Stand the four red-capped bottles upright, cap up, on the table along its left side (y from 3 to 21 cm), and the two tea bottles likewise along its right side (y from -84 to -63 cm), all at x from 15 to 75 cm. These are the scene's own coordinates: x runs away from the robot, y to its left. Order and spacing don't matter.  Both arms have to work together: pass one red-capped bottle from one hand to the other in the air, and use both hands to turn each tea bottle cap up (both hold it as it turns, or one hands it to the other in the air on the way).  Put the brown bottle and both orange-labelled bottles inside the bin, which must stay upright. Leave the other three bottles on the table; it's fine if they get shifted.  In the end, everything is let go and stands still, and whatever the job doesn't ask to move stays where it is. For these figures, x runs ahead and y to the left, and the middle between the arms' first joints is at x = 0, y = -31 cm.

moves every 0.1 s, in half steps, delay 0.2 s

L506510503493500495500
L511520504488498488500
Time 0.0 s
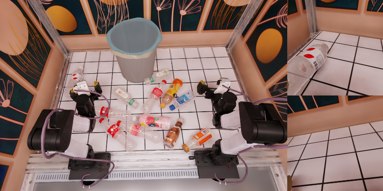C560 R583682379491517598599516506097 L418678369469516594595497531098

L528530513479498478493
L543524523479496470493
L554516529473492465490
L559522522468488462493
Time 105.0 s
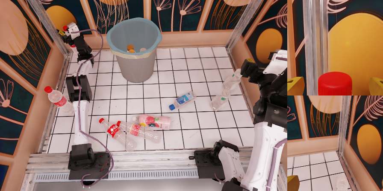C560 R608619360523520595597491479082 L381653452432468566570501572065

L535344437524498502500
L549318425528498503500
L562302411528498501500
L577314408522498500500
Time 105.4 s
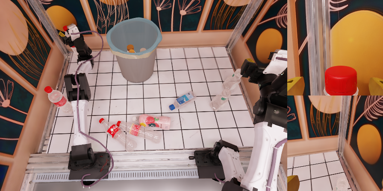C560 R608619360523520595597491479082 L381652449432469567570502572065

L577368416499500494500
L570414423480502488500
L557470425456504482500
L549512427439508477500
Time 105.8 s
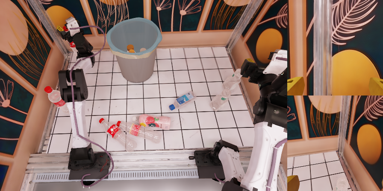C560 R608619360523520595597491479082 L392635439434467568572499570065

L550550419428514471495
L556576412420518468495
L566596396417524462494
L573610383416528457500
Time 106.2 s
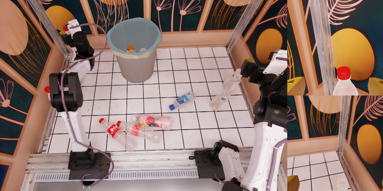C560 R608619360523520595597491479082 L398639428436495577576511564062

L578618361417528449500
L581620343418526443500
L585616324420518436500
L587610310421512430500
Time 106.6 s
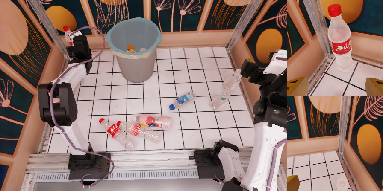C560 R608619360523520595597491479082 L406656413450538578586515548058

L586602295419502425500
L586598283415494425500
L585584275413482424500
L578570268413472426500
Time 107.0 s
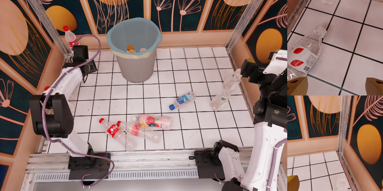C560 R608619360523520595597491479082 L417673391475577559592500538058

L572548267412462432500
L572530271413458439500
L565512288418456447500
L558502303421456454500
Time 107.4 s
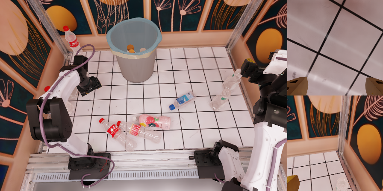C560 R608619360523520595597491479082 L427687364503598522584486553058

L544490335431460466500
L535482366443468476500
L525476403460480485500
L517476424471490491500
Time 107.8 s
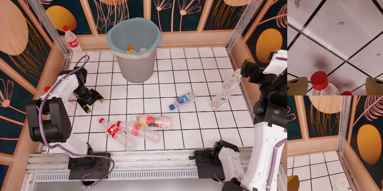C560 R608619360523520595597491479082 L433693343523597493568489573058

L512474439478496496500
L510476443480498497500
L507476444482500499500
L507476444482500499500
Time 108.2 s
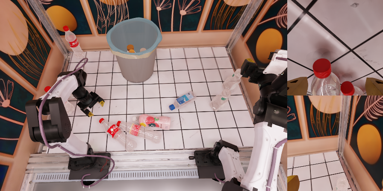C560 R608619360523520595597491479082 L434693339528595488562492578058

L506476450484500499500
L505480458486500500500
L504486466488502498500
L502494474488502498500
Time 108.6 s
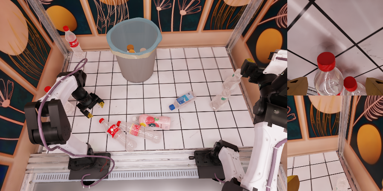C560 R608619360523520595597491479082 L435691336528595486562494578058

L503498482492502499500
L502498490
hold
hold
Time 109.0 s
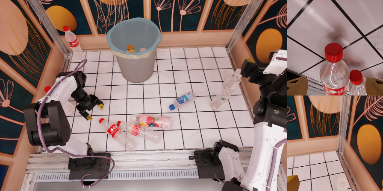C560 R608619360523520595597491479082 L435690333529594481562497579058

hold
hold
L505528509506500501500
L510556514512500502500
L515580507512498502500
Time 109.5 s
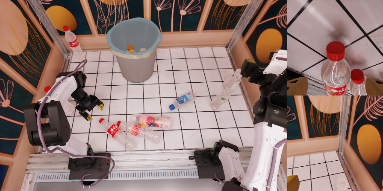C560 R608619360523520595597491479082 L435690332529594480562498579058

L521586510512498500500
L518574513512496500500
L517562517510496502500
L512544524510496502500
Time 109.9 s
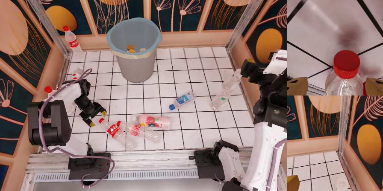C560 R608619360523520595597491479082 L438700326529593477562500578058

L508532526508496501500
L504524525506496499500
L503520521
L503518517
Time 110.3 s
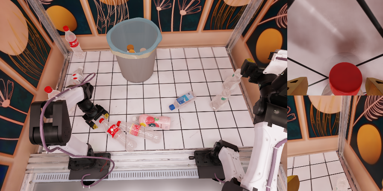C560 R608619360523520595597491479082 L439705326528594480562498578058

L502518514
L502518514502498500493
L502516511502498500493
L503508509502498500486
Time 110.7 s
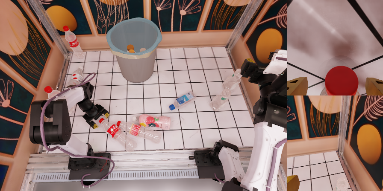C560 R608619360523520595597491479082 L439706327529594480562497579057

L501504506502498500486
L502500500500500500486
L501500494498500500486
L502486490496500499486
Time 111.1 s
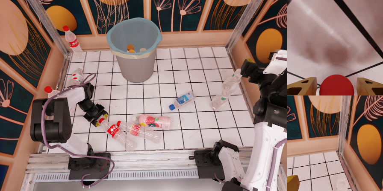C560 R608619360523520595597491479082 L439707328529594482561497579038

L502474486494500501486
L496446487495502503486
L492420488495504505493
L466378506517508521493
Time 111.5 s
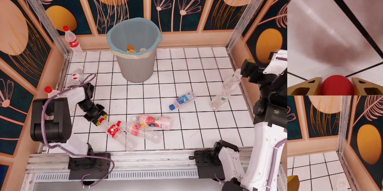C560 R608619360523520595597491479082 L440707328529594481561497580028

L442348519534514538493
L414324518555516558490
L396312515565518572490
L382312504571512585490
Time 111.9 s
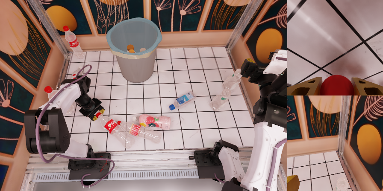C560 R608619360523520595597491479082 L436691333522597494562491578028

L374310503575506594490
L367324494575492598490
L364332491576482600490
L366362487571468597490
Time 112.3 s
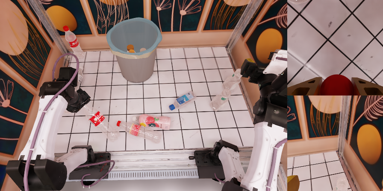C560 R608619360523520595597491479082 L423664334488594532570485570028

L372388488567458595490
L385436482554452586490
L396458480548448577490
L418472480540452564490
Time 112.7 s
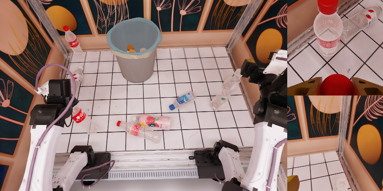C560 R608619360523520595597491479082 L408650330449568553567492574028

L436472483536458551490
L455458488530468538490
L467460488522476526490
L477462490515484519490
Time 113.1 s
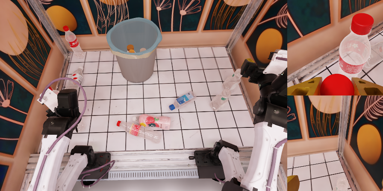C560 R608619360523520595597491479082 L399654328426546550555498583028

L481464491514488515490
L483464491512488512490
L485464491512490512490
L487468492510490510490
